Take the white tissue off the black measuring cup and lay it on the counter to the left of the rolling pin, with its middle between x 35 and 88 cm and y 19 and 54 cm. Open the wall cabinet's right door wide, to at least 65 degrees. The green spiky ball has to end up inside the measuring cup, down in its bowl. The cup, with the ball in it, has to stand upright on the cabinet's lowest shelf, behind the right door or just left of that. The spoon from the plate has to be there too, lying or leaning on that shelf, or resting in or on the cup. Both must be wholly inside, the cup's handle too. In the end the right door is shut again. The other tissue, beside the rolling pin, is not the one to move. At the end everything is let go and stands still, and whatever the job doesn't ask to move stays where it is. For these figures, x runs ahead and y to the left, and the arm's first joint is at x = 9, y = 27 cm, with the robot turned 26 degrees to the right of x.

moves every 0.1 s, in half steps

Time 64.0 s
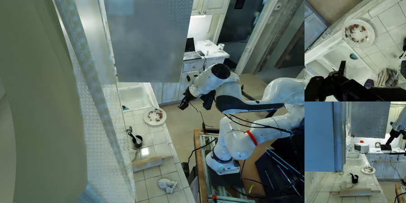C544 R541652408475585546455532417084e675620365

R413630485532530515500
R408628489528528514500
R402628489523524515500
R398628488519522514500
R394628488513520515500
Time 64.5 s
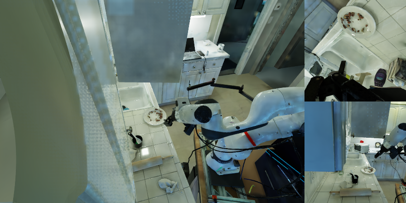C544 R524675402471572564438537430084e661609355

R392630487509518516500
R388632488502514519500
R386634488498512520500
R383632485491510521500
R377632484485510521500
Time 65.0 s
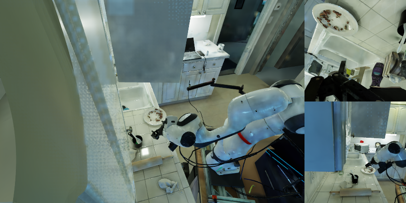C544 R506698396464565567429527435084e632598351

R373634481481506522500
R373638483477506524500
R377642484473504523500
R383642485471502520500
R406624492476502515500
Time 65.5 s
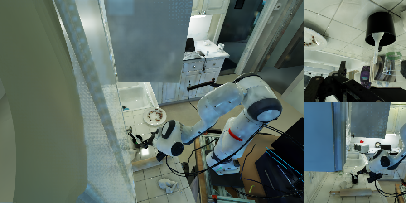C544 R488720390453566559426507433084e601596362

R427604499481502510500
R450568506489502506500
R467536511495502503500
R476514517
R483502521
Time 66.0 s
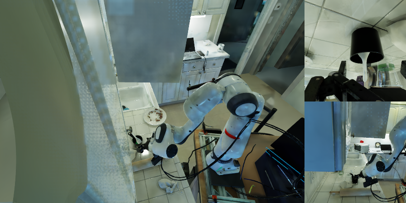C544 R482731388451569554426499433084e588599369

R487500522
R489502522
R492504519
R495506513
R496506507
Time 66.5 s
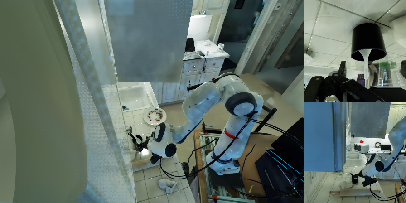C544 R480731390451568555425500434084e587600370

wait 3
R502496498
R502496498
R502496498
R502496498
R502496498
R502496498
R502496498
R502496498
R502496498
R502496498
R502496498
hold
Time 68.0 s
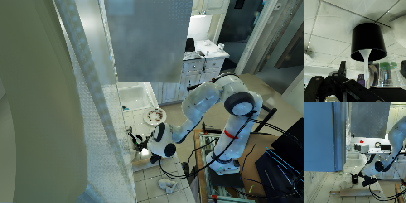C544 R480731390451568555425500434084e586600371

hold
R504500499
R504502501
R504502501
R504502501
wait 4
R487518514
R476536528
R465550538
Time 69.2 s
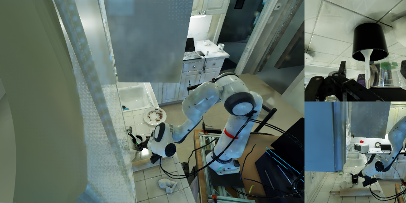C544 R480731392451568555425501434084e585600371

R456560542
R456558534
R457554530
R458548524
R460542522
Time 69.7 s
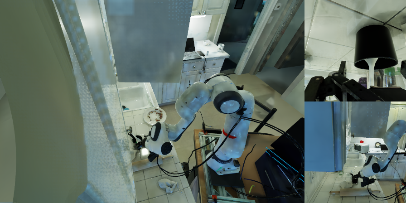C544 R476738397452568555425501434084e579604376

R465538521
R467536520
R470534518
R472532518
R472532518
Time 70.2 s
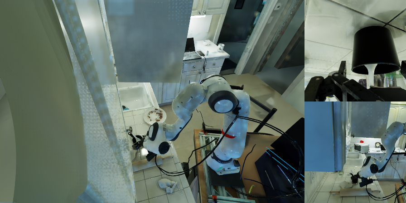C544 R473741399452568555425501434084e575607379

R476532517
R479528514
R481522510
R482518508
R482516506
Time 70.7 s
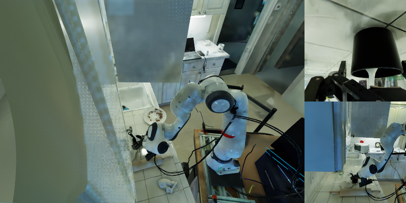C544 R472743401452568555425501434084e573608380

R486516507
R491514504
R496508501
hold
hold
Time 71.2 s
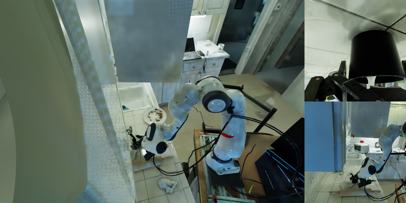C544 R470745401452568555425500434084e571610382

R500494498
R502494498500500500460
R502494498500500500460
R502496498500500500460
R502496498500500500460
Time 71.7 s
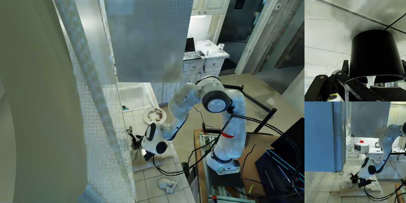C544 R470745401452568555425500434077e571610382

R502496498500500500460
R502496498500500500460
R502496498
R502496498
R502496498
R504496501
R504496501
R504498501
R504500499
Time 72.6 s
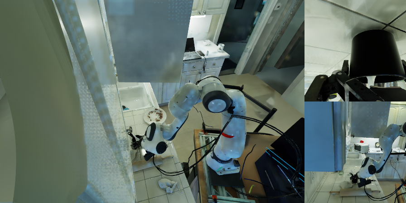C544 R470745401451568555425500434077e571610382

R504500499
R504500499
hold
hold
hold
hold
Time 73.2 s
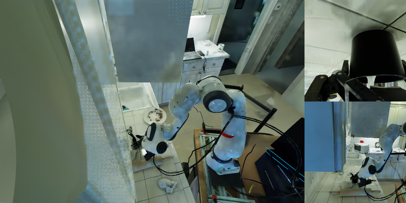C544 R471744401452568555425500434077e572609381

hold
R500470500
R500440500
R507396497
R515362497502500498490
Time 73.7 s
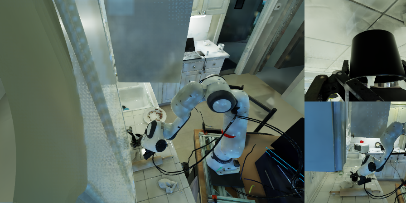C544 R470737401452569555424499436077e576606378

R526342495502502498490
R534334493504502499490
R543334491
R547340490
R551344490505494497490
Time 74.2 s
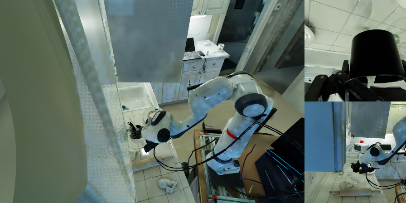C544 R474707398454569556422498438077e598597366

R551344490505490497490
R551346490505486497490
R552346489505482497490
R552348489504478499490
R550350486504476499490
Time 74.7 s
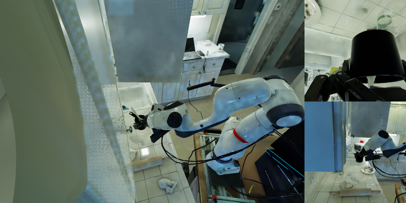C544 R481677396449568553427498432077e623596355

R548352486505474497490
R548354488505474495490
R542356486503474495490
R536356485503472495490
R519354479504466493490
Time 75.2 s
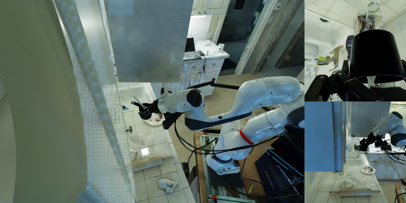C544 R488651393441567545437497422077e643600356

R505352477504462493490
R480360471504454493490
R460370469504450491490
R432390465504446491490
R409406464506446491490
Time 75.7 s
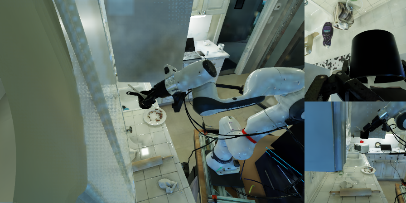C544 R487622385428565525464496407077e649602368

R391436466506452489490
R379460472506462489490
R374476475506468489490
R397488484508478491490
R396496488508486491490
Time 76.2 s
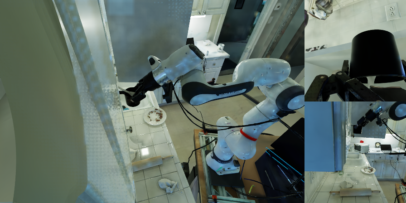C544 R473614380426567509485496401077e637598375

R391504491508492493490
R381508491507494495490
R395508494507496495490
R389510495507496497490
R389510495507498497490
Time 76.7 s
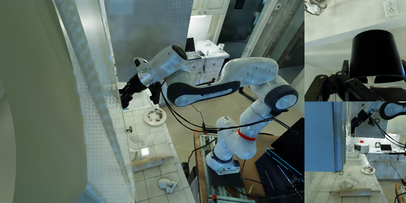C544 R460615377427568507487497401077e624595374

R389508495507498497490
R397510494507498497490
R405512494507496497490
R417514497507496497490
R427514497509498498490
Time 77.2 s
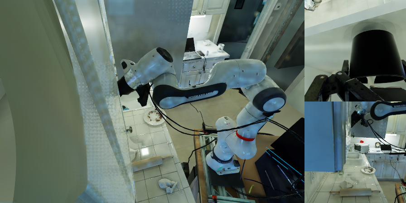C544 R446617376427568507487497401077e611595370

R437512499509498498490
R444512496507498497490
R451510498506498499490
R457512499506498499490
R459516499506496499490
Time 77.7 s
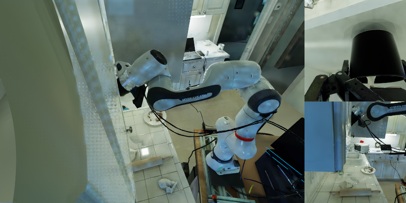C544 R442619376427568508487497401077e606595369

R462518498507496497490
R462520498507496497490
R465516499507498497490
R468510497507498497490
R469508500506498499490
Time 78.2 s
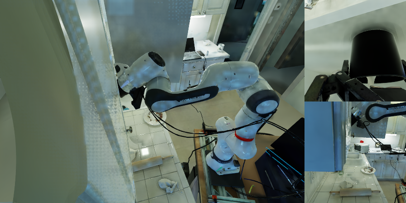C544 R440621375427568508487497401077e604595369

R471506500506498499490
R471506500506498499490
R473508500507498497490
R476506499507498497490
R482504500
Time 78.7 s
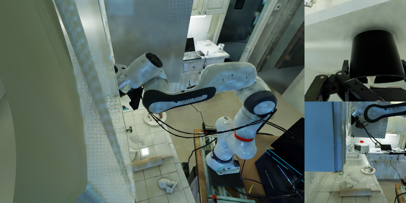C544 R438621375427568508488499401077e602596368

R489502502
hold
R503500503
R508500502
R508500500
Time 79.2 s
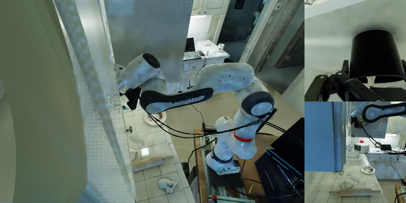C544 R436621375427568509488500401077e600596368

R508500500
R506500499
R506500499
R506500499
R506500499
R506500499
R504500499
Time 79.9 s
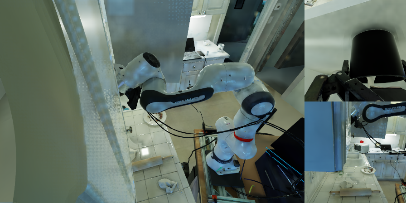C544 R436621375428568509488500401077e600596368

R504502499
R502502498
R502504498
R502504498
R502504498
R502502498500500502514
R502500500500500502508
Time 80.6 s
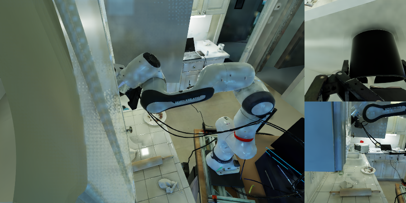C544 R437621375428569509488500401080e601596368

R500500500500500502508
hold
hold
hold
hold
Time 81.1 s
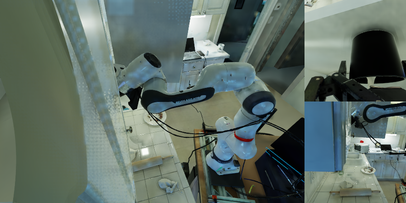C544 R437622375427568509488500401084e601596368

hold
hold
hold
hold
R519492498
R538486496
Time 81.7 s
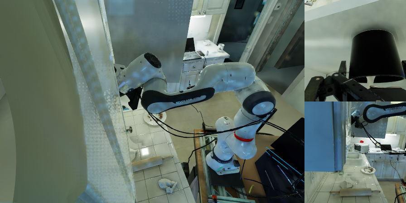C544 R437621375427568509489501401084e602596368

R567476494
R590468491
R619458489
R642450487497502495500
R650450489495502495500
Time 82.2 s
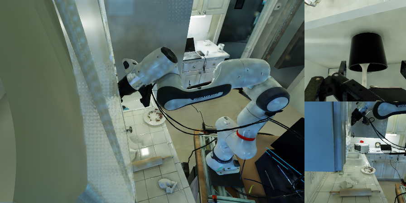C544 R452613373426567509490502401084e616595371

R647452491495504495500
R622468495497504495500
R595482498497504495500
R557498500497504495500
R530508504499504496500
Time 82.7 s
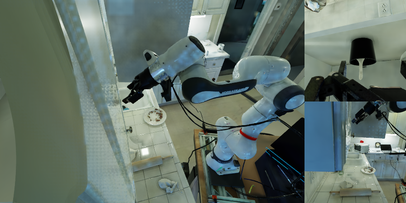C544 R471605370426567507491500400084e632597375

R511514506499506496500
R505514507499506496500
R503510507499506496500
R503506507498506498500
R501502504
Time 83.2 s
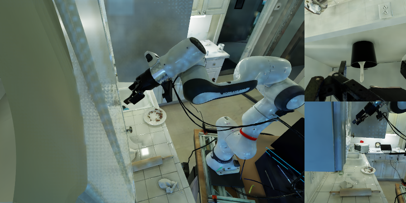C544 R472606371427567508489500401084e633597375

R502502502
hold
hold
hold
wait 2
R525486509500496498500
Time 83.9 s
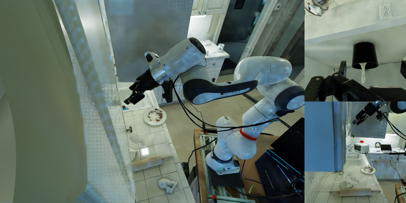C544 R472607371427568509488500401084e634597375

R549474519499494496500
R589454531499488494500
R622438540499482494500
R644430543499478494500
R655430541497474493500
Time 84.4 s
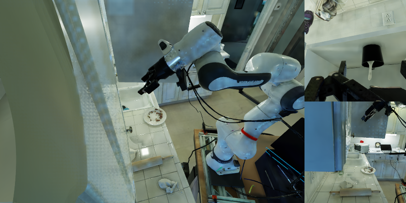C544 R489598379430571508490502401084e644601378

R654432535496472491460
R649436532496472491460
R642436533496470491460
R636438531496470491460
R633438537495468493460
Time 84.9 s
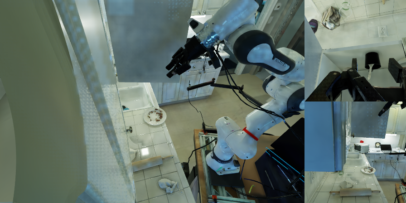C544 R519585389435576502500502400047e658608384

R630440544495468493460
R625446557497464495460e516520532
R620450569497462497469e507516536
R608462587496456499478
R597472601496452501488
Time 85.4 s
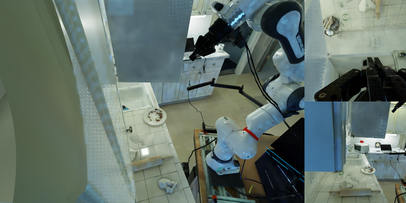C544 R543577401438578493513502401003e663613388

R573488616495448505500
R557500625492444509500
R534512628491444512500
R520518627490444516500
R497522620490448520500
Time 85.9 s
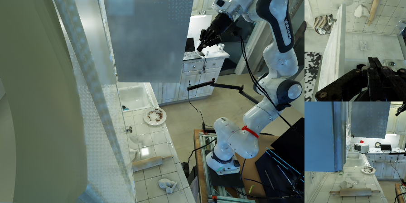C544 R558580429440575473540499408000e659618403

R480526614489450522500
R452524598489456522500
R433524586489460522500
R407514560492468517500
R394506539495476513500
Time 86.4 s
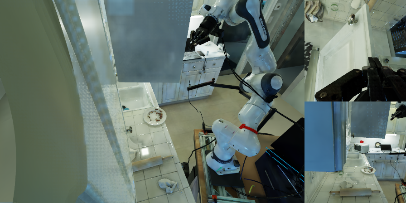C544 R551586448440566456557497418000e649623417

R392498508500484510500
R393492491502490509500
R416492470505496507500
R438494456505500505500
R458498440503504505500
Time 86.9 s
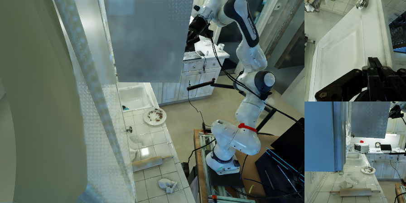C544 R538585444440564453561499421000e643622420

R472502429501504504500
R477506407499506504500
R475508388494508507500
R467510366492508509500
R462514353490510510500
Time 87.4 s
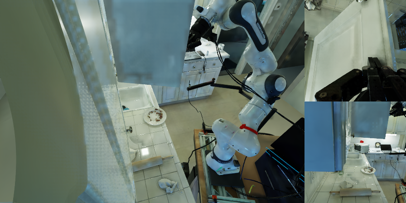C544 R536583431436565459555501416000e652622414

R453516347490510510500e571516454
R447518347490510510500e561512454
R438518352490512510500
R433518357490512510500
R425516363489512512500
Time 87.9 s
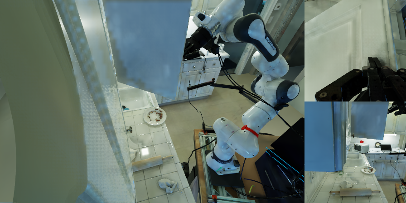C544 R526583402429561466545502411000e662621405

R419516370489512512500
R411516379490514510500
R404514385490514508500
R392512393490514508500
R384510400492516509500
